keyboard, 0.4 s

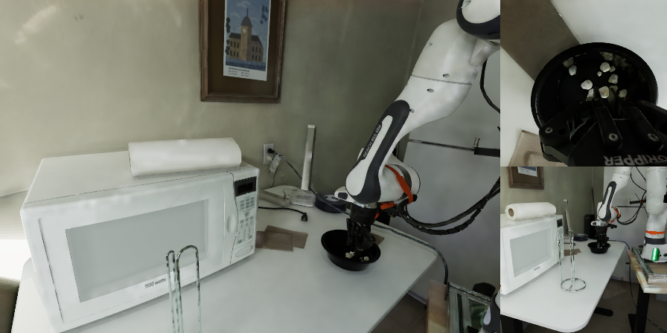R 364 477 681, 0 100 0, 9 0 -100, 20. Camera 520, 1 29 96, 100 -4 0

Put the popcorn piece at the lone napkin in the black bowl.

> d7 r42 w24 e2 z24
